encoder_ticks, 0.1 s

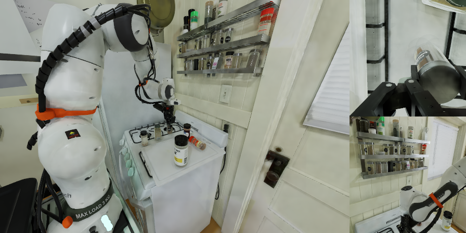R joints 6 17 17 -120 -8 137 38, 542 215 125, 1 -2 -100, 19 98 -1, 44. Camera 17 -368 500, 66 66 -36, 71 -70 1
2114,2244,2237,682,1955,3603,2478,44

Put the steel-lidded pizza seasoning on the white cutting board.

2092,2171,2243,666,2004,3541,2428,4
